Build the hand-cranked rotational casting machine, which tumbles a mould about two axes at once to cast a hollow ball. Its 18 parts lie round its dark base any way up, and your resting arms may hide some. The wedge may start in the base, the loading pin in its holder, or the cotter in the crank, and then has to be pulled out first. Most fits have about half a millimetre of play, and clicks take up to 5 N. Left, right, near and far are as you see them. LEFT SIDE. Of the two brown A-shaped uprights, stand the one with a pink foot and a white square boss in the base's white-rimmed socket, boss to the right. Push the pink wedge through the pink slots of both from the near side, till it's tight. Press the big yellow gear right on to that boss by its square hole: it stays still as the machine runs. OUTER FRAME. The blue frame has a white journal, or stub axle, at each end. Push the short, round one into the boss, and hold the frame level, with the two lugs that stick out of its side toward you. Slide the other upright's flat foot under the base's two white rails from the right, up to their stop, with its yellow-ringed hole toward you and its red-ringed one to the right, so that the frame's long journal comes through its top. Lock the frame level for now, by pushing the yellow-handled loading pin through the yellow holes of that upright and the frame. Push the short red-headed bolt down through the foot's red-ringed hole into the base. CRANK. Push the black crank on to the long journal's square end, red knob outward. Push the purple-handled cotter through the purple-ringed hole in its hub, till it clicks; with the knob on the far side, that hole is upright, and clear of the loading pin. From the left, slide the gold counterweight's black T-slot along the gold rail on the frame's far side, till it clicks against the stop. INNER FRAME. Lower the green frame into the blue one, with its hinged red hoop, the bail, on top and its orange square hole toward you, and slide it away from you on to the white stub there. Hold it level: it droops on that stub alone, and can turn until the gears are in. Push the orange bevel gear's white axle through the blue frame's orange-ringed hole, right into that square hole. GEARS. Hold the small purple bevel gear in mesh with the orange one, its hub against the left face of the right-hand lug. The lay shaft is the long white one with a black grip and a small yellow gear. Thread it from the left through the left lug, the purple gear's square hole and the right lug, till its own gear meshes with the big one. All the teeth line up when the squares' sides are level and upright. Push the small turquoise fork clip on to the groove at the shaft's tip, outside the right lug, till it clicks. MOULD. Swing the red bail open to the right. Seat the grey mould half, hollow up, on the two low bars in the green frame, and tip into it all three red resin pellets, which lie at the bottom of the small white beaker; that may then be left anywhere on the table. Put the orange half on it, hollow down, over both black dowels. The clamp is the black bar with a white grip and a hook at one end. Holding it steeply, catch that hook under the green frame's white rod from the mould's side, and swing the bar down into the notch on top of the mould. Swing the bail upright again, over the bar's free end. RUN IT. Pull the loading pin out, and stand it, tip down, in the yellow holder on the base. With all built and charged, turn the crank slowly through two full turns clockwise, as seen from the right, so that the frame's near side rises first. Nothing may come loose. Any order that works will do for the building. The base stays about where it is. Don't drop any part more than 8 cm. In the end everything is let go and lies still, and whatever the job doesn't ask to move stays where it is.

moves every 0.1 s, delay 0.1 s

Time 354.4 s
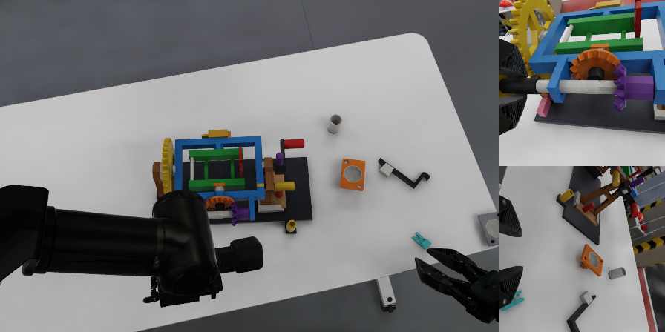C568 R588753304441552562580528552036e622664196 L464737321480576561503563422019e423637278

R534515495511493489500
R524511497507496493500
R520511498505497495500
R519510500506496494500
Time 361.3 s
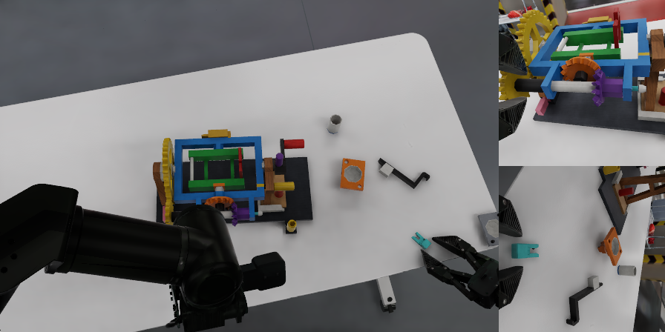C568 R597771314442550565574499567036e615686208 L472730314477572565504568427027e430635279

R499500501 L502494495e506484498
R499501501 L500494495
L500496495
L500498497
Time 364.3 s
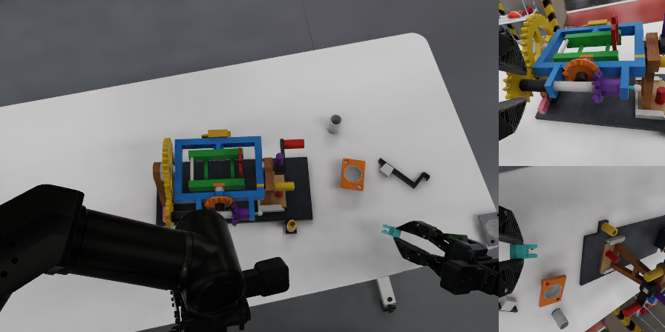C568 R575752316441562552519447583017e625667210 L473727312477572565504568427027e432630278

R483490502508486489490
R483491502508486490490
R483491502508486490490
R483491502508485490490
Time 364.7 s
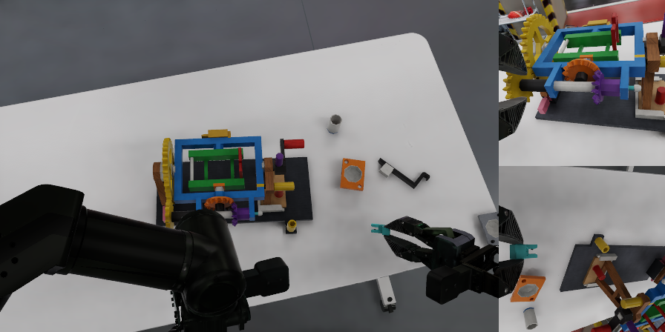C568 R569749316441565548493437577017e626665214 L473727312477572565504568427027e432630278

R483490502508485491490
R484491502508485491490e502498510
R484490503508485491490
R484490503508484491490
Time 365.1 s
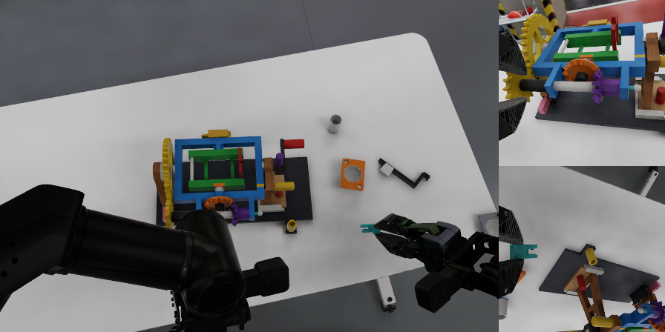C568 R563746317441568543468431566017e627663218 L473727312477572565504568427027e432630278

R484491502508484491490
R484491503508484491490
R484491502508484491490
R484490503509484492490
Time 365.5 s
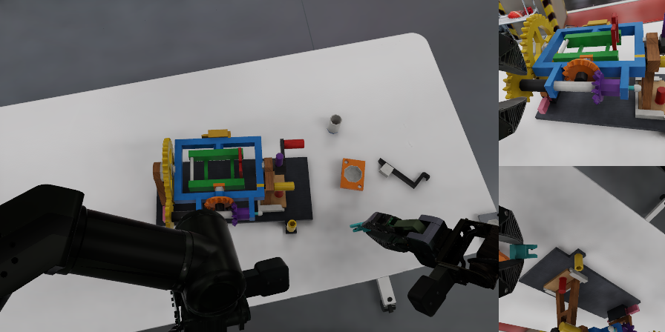C568 R557744317441572538446431548017e628660224 L473727312477572565504568427027e432630278

R484490502508484492490
R484491502508484492490
R484491502508483493490
R485492501508483493490
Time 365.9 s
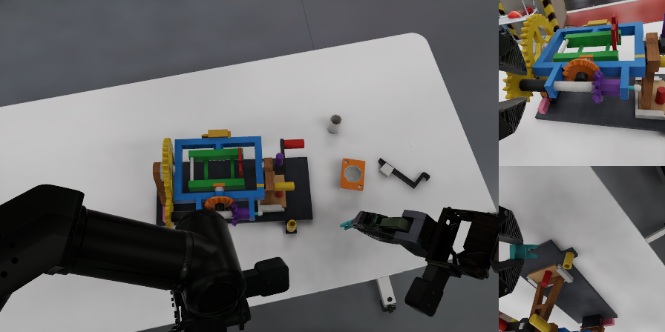C568 R551741317442574533430434525017e629656232 L473727312477572565504568427027e432630278

R486492502508483492490
R484491501507483493490
R484491502507483493490
R485492502508483493490
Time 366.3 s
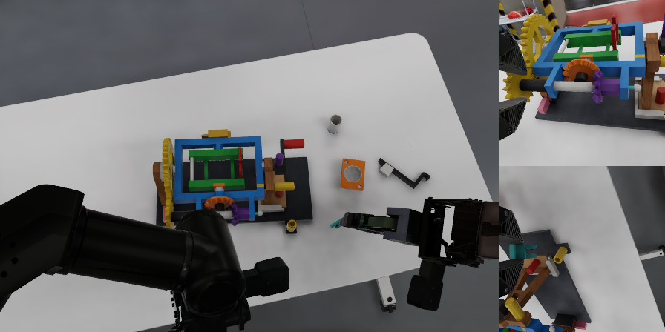C568 R546738318443577527420440500017e628651241 L473727312477572565504568427027e432630278

R485491501508482494490
R484491501507482494490
R485492502507483494490
R485492501508482495490
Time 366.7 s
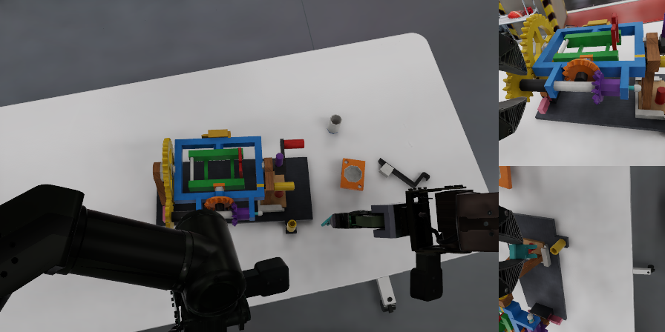C568 R540735318443579522418449473017e625644250 L473727312477572565504568427027e432630278

R485492500508482495490
R484492501507483495490e488477523
R483492501507482495490e487476523
R486492501507482494490
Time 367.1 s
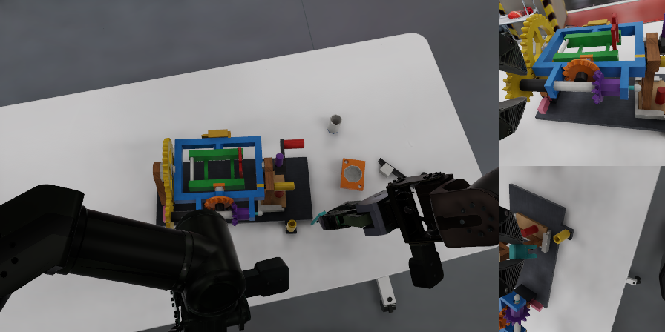C568 R534733319444581517425459448017e621636258 L473727312477572565504568427027e432630278

R484492501507482495490
R483492501507482496490
R483492500507482496490
R483492500507482496490
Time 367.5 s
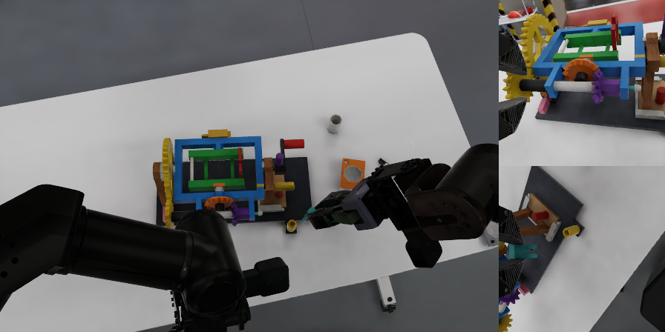C568 R529729319446583511439470426017e616629266 L473727312477572565504568427027e432630278

R482492500507482497490
R481492501507482497490
R481492501506482497490
R480491501506481498490
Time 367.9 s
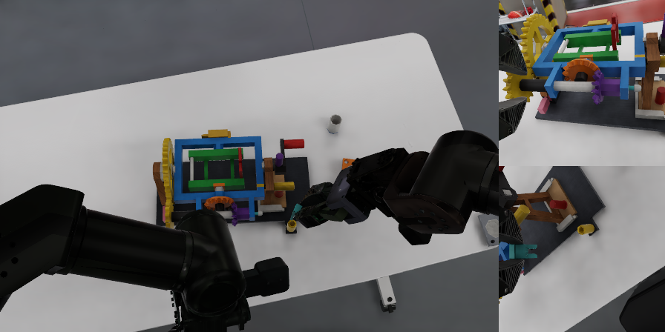C568 R522726320447585506459481411017e610624272 L473727312477572565504568427027e432630278

R480491502507482498490
R478491502507482498490
R476490502506482498490e477485515
R485494501503489499490e485490509
